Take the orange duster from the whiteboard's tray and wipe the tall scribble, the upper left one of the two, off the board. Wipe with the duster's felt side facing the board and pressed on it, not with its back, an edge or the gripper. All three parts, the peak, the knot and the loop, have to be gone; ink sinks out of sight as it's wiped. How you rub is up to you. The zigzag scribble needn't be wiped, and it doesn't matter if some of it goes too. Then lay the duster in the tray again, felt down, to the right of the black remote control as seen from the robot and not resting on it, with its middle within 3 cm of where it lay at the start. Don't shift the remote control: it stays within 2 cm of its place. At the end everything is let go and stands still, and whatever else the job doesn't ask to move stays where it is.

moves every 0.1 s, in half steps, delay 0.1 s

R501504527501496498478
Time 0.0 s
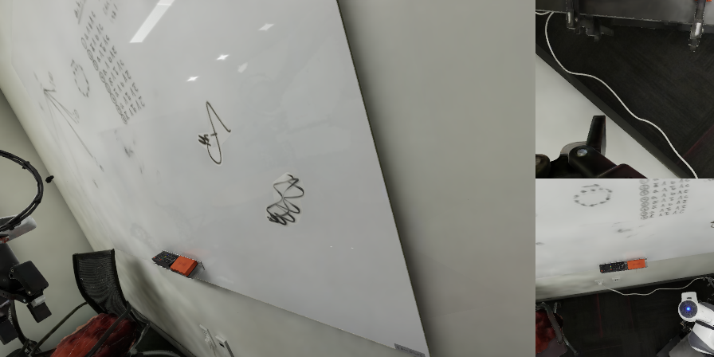C514 R365557345524594477404526505088e366451249

R504508555503492497478
R508512582504488495480
R508514600504484495490
R508514610503484497500
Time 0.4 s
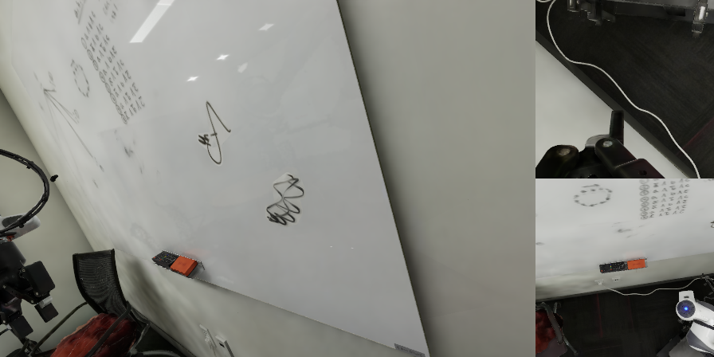C514 R366558351526595481404527503066e367450253

R508510584500488497500
R508510587500486497500
R511510594501484496500
R512510605504482495500
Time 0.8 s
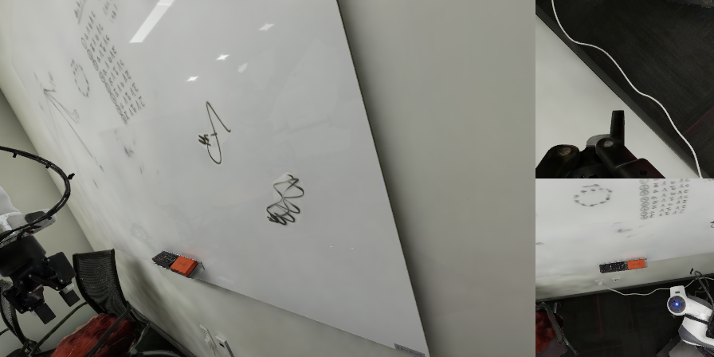C514 R367560363529594484404529498066e367449265

R508508582503486497500
R508510584501484498500
R510512591503482497500
R513512604504480495500
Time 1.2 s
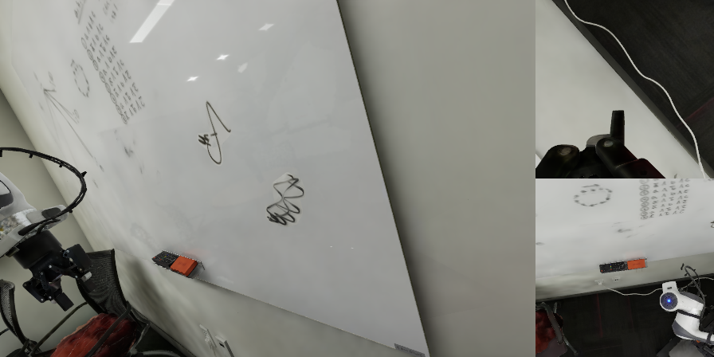C514 R367562373531594487405530493066e368449274

R509510583503486497500
R510512586503484497500
R511514594503482497500
R512514605504478495500
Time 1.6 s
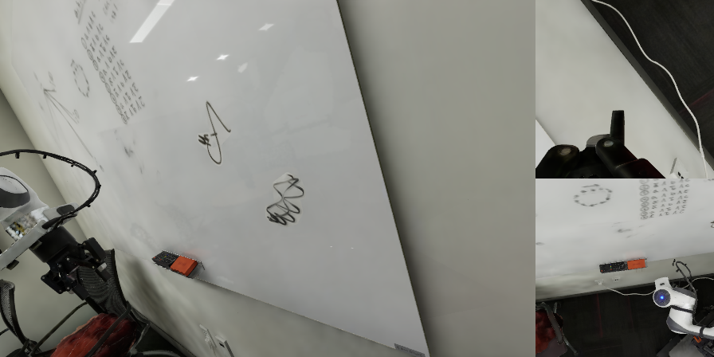C514 R369564385534594493407533486066e369450284

R509512583503484497500
R510514586503482497500
R512516593504480495500
R513516604507476495500
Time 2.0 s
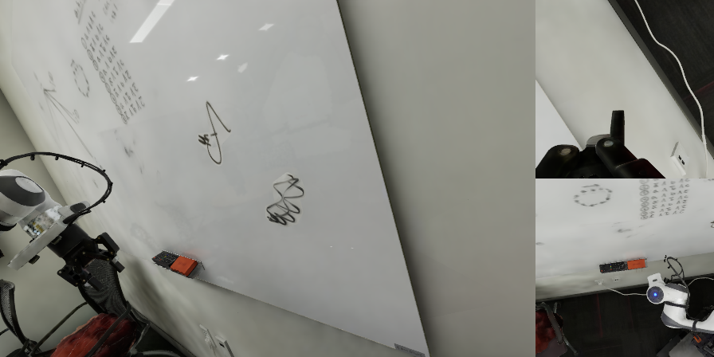C514 R370566396537593497409535479066e371452293

R509512583504482495500
R513516585504482495500
R515516592505478497500
R517518605507474495500
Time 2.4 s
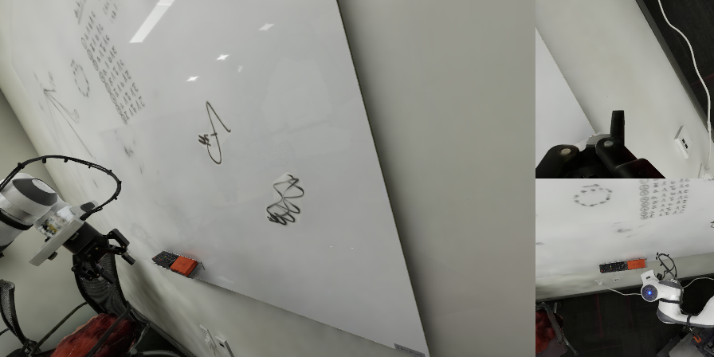C514 R371569407539592503412539472066e372455301

R517514584505480497500
R517520586504480495500
R517522592507476495500
R520524605508470494500
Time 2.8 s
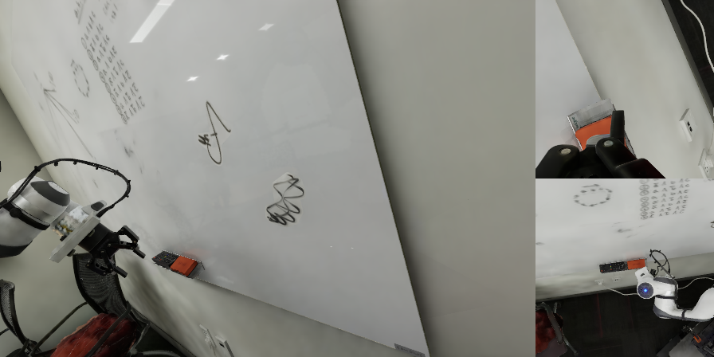C514 R372572418541591510416542465066e373458308

R516518581507476495500
R518522582505474494500
R519526591509470492500
R520524592509468492500
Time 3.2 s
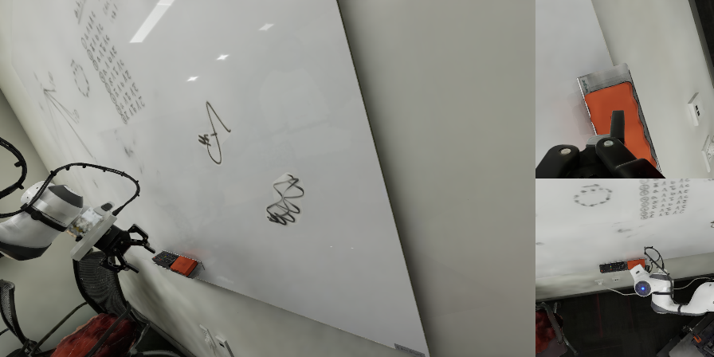C514 R374576428541589517421545458066e374461314

R521530587509468492500
R520530579509468492500
R518526569509470492500
R514520558506474492500
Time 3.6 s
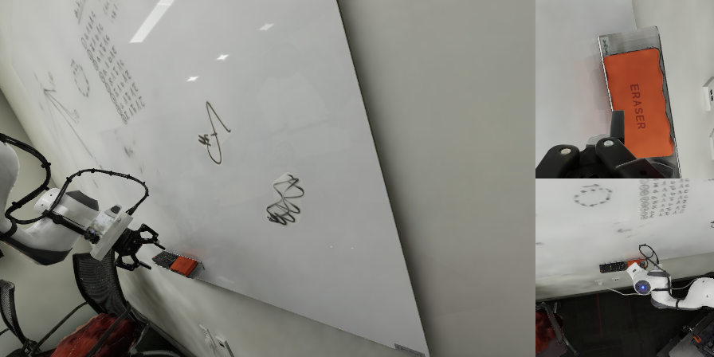C514 R376581439541586529430550449066e376466321

R513516547506476492500
R513512541506478492500
R512510536508480494500
R512508533507482495500
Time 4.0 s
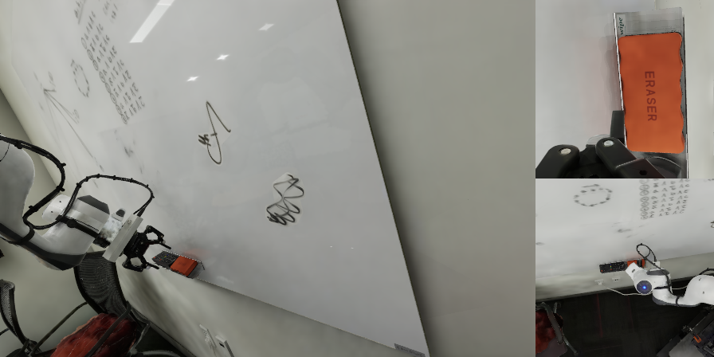C514 R378584444540584536438554443066e377469324

R509508530507482495500
R508508528507484495500
R508508528507484495500
R508504522505490497500
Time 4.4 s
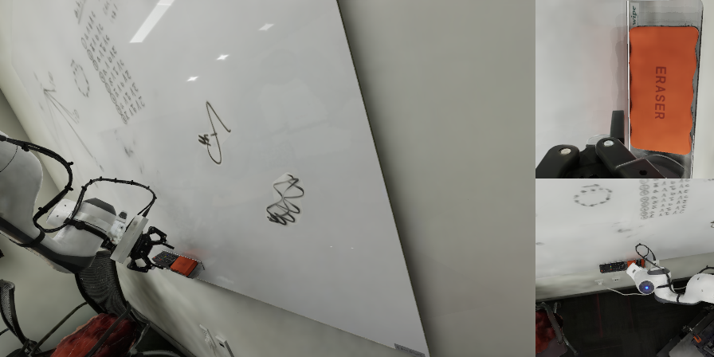C514 R379586447539583541443556440066e378470325

R505500519504494498500
R502496517
R502494517
R502494517
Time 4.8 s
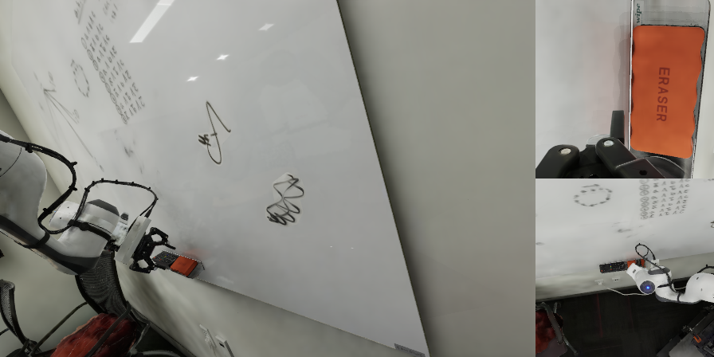C514 R380587447538582542445557439066e378470326

R503494515
R503496513
R501500508
R501500506
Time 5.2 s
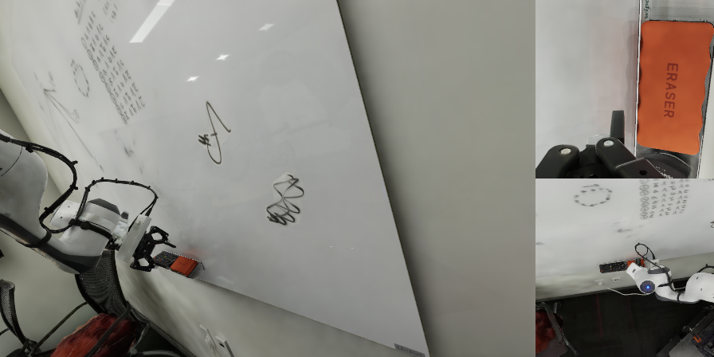C514 R380587449538582543446558439066e378471326

hold
hold
hold
hold
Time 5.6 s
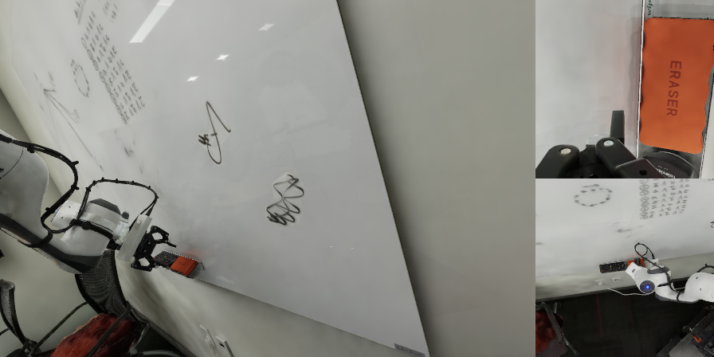C514 R380587450538581544446558439066e378471327

R503510500493502505500
R507522504488502511500
R512530505485504511500
R515536507485502511500
R511534506488500508500
R506532505492500506500
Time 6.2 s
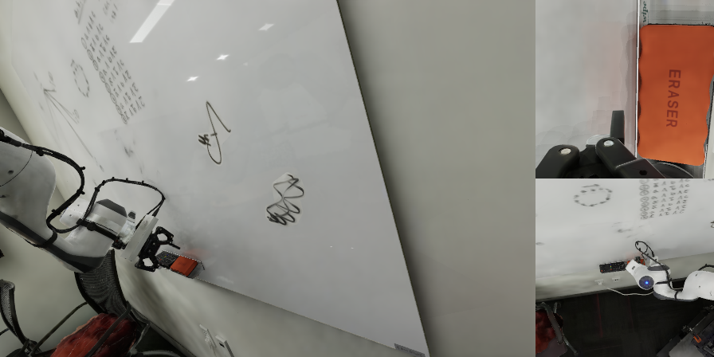C514 R382590450536584540443554438066e379473328

R503528505493500505500
R502526507493498505500
R504524508496498505500
R505522509496498505500
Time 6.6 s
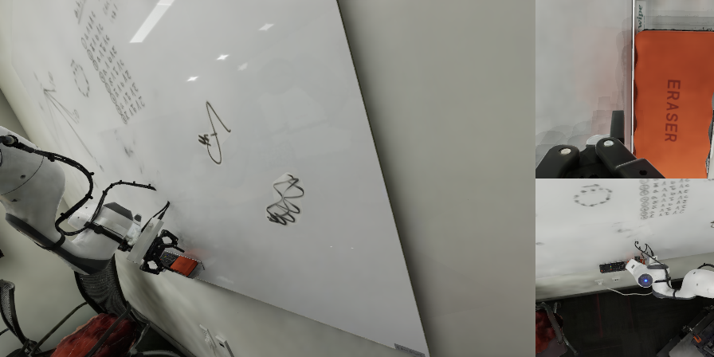C514 R383594451535585538442552437066e381476331

R507522511
R507520511
R508520509
R508518509
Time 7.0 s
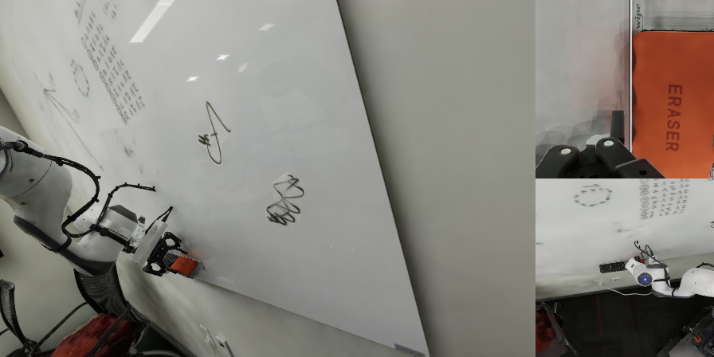C514 R384598453535586538441551437066e381478333

R506514508
R508512506
R508512506
R506514505
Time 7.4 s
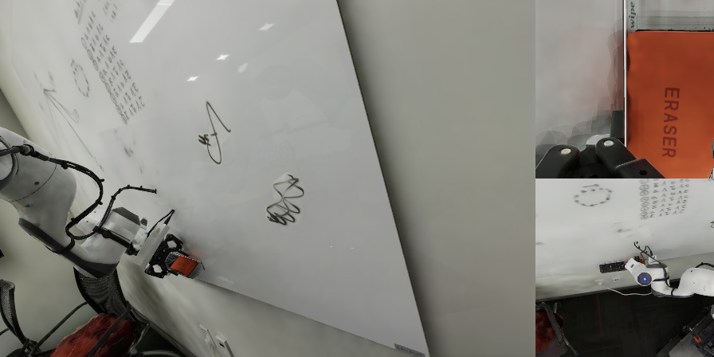C514 R384600453534586537441550437066e382480334

R506516502
R506512502
R506506502
R506504502
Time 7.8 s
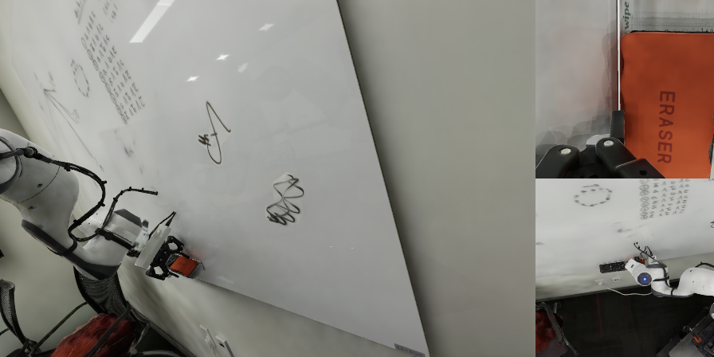C514 R384602453534587537441550437066e382481335

R506502502
R506502502
R506502502
R506502502
R506502502
R501500498496498502500
R498498493495500503500
R498498493495500503500
R495494491492502506500
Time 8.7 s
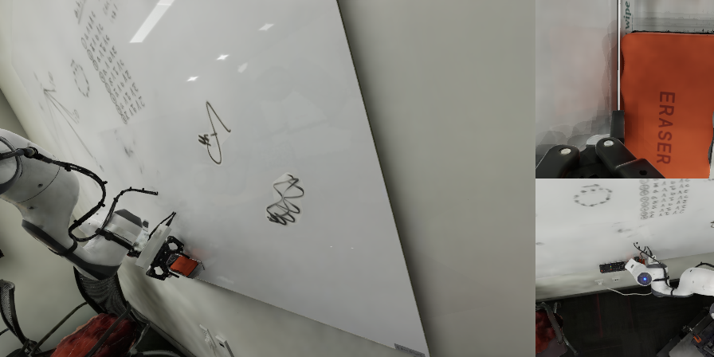C514 R384602453533587537442550436066e382481335

R493492489490502510500
R492488488490502510500
R490484487490502510500
R490484487489502507500
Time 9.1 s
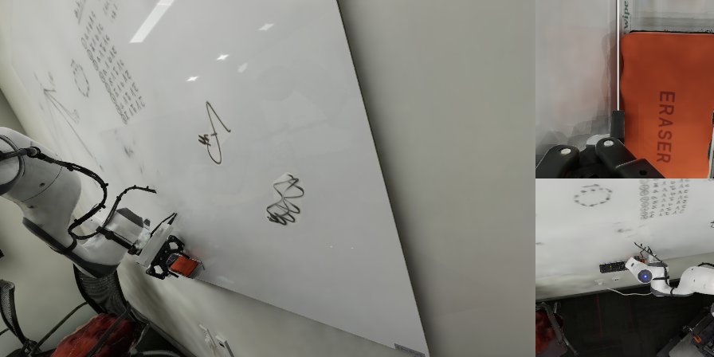C514 R384602453530589535441546434066e383481334

R490482487491502505500
R490484487493502502500
R492484488493502502500
R492484488494502501500
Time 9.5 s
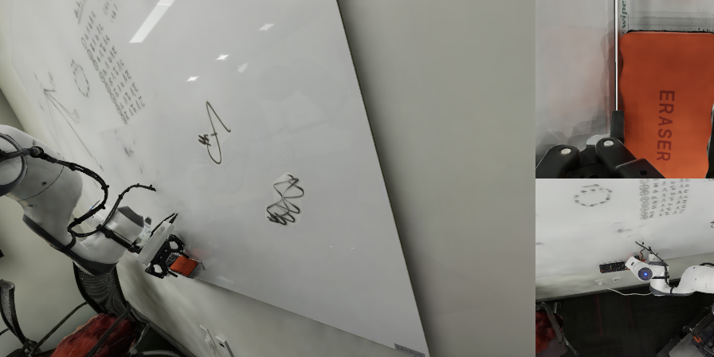C514 R383601452528590533439544433066e385481334

R492486488494502501500
R492486488
R492486488
R493486489
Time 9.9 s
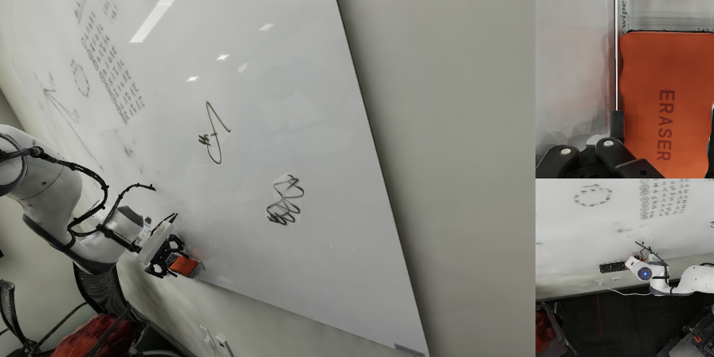C514 R383601452528590533439543433066e385481334

R495488488
R496494489
R499498489
R499502489
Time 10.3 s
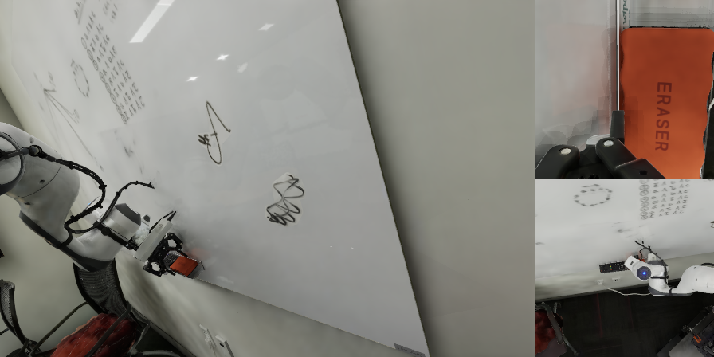C514 R383599452528591531439542433066e385480334

R500502490
R502502491
R502500494
hold
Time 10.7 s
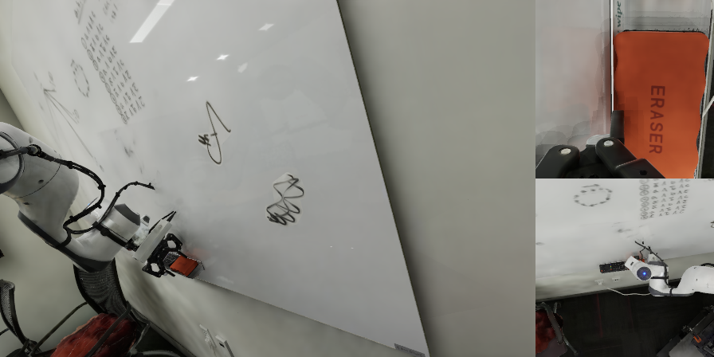C514 R383599451528591531439542433066e385480333

hold
hold
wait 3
R488502493497500503500
R481504482496500505500
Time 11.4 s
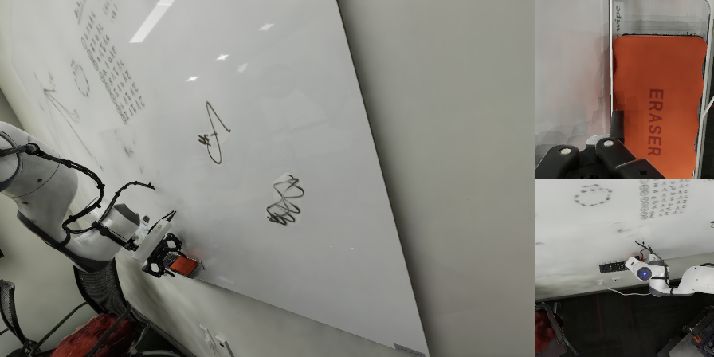C514 R383599450528591530439541433066e385479333

R480504483
R478502479496498505500
R479502478496498505500
R479502478495498503500
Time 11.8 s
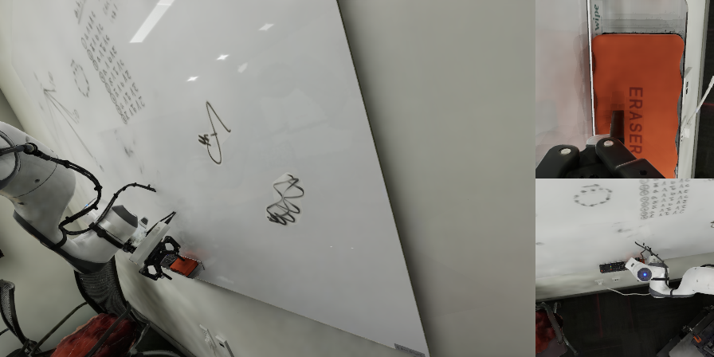C514 R380600448526592529437539432066e384478332

R484500484
R487500487495498503500
R489500485
R490500484
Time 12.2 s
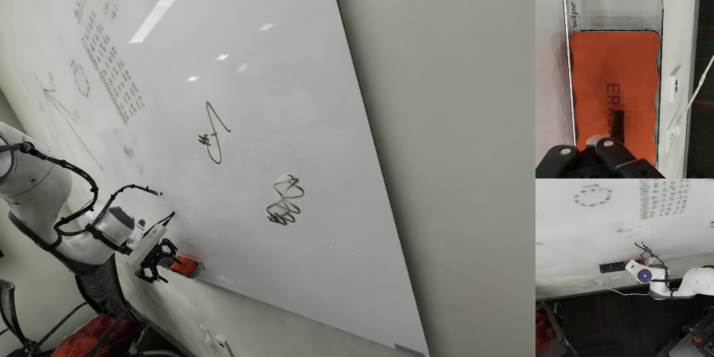C514 R378601446525593527437537432066e384477332

R488500483495498503500
R487500484
R492498488
R496498492
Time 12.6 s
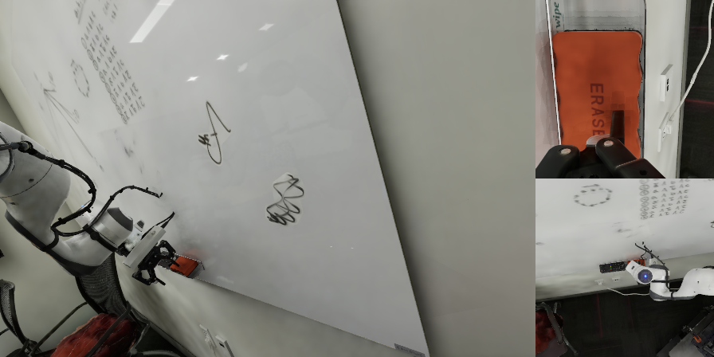C514 R376601444523594526436535431066e384477331

R498498496
hold
hold
R500504497
